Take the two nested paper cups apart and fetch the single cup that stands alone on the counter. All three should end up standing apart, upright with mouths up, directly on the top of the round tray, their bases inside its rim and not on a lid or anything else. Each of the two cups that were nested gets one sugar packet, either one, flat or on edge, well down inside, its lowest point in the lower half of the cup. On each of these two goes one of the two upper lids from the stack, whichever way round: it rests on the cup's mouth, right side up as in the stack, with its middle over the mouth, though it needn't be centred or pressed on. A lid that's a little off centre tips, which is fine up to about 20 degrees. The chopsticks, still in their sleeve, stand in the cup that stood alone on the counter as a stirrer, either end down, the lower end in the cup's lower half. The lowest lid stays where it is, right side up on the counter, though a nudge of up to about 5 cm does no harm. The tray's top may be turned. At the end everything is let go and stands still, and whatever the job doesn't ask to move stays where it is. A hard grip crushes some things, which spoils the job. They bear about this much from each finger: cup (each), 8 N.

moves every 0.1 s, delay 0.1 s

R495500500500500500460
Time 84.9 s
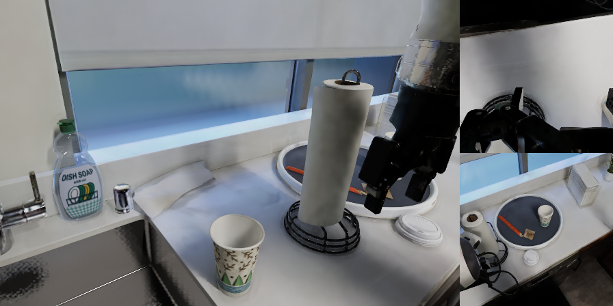C523 R562558336495600498411495455084e645458254

R489500501501500500460
R473502502502500500460
R457505504503500501473
R437509506505500501489
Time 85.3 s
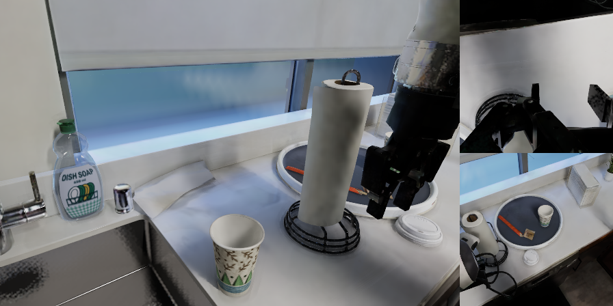C523 R558558336494600500411495454043e643458256

R423512509506499501500
R413516511507499501500
R409518512507499501500
R412519513506499501500
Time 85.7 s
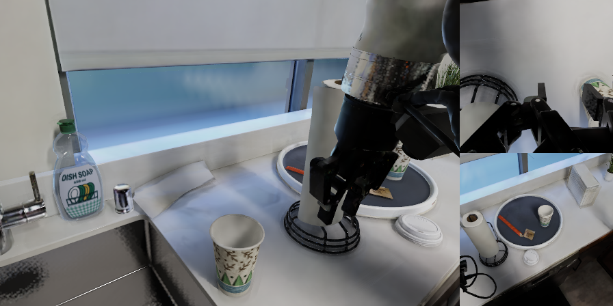C523 R537562337493599509412499452041e634458266

R416518513504499502500
R428515513503500502500
R438512511
R454508509
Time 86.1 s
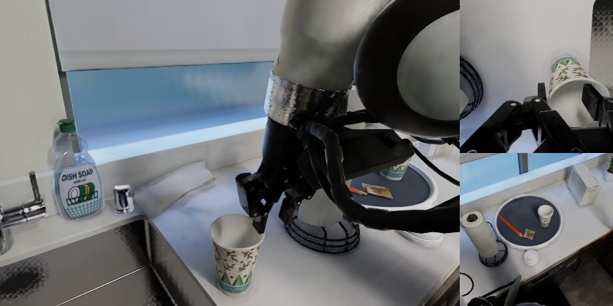C523 R515569339492599514413500451041e622461282

R466504507501500501500
R478500505
R486497504
R491496503
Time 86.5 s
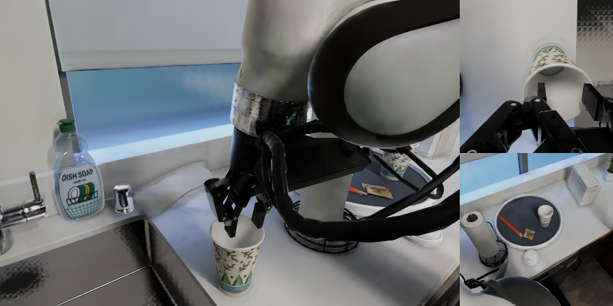C523 R510570340492599513413499451041e618463287

R493496502
R494496502
R495497502
R496499501
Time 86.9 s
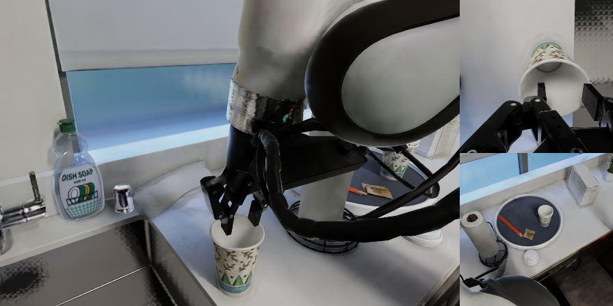C523 R508569340491598515413500451041e617463288

R499500501
R500501501
hold
hold
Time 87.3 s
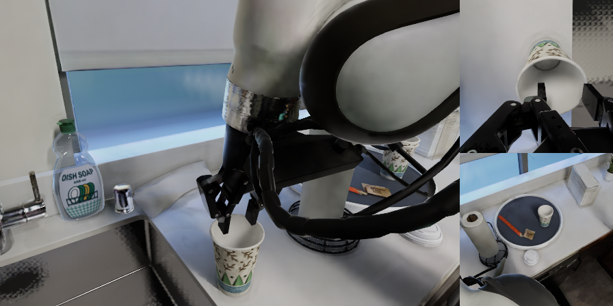C523 R508569340492599515413500451041e617463288

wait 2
R501502502
R501504504
R501506505
R501508506
